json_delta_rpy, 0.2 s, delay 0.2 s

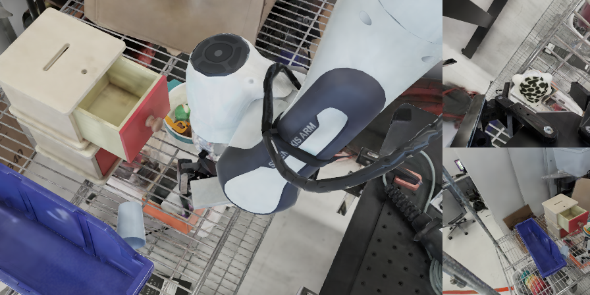R 547 37 26, -3 0 -100, 76 65 -2, 87. Camera 356 389 864, 25 -43 -87, -87 -49 0

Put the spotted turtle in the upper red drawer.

{"arm": {"position": {"x": 0.2, "y": 0.0, "z": 0.5}, "rotation": {"roll": -0.1, "pitch": -0.1, "yaw": -0.2}}}
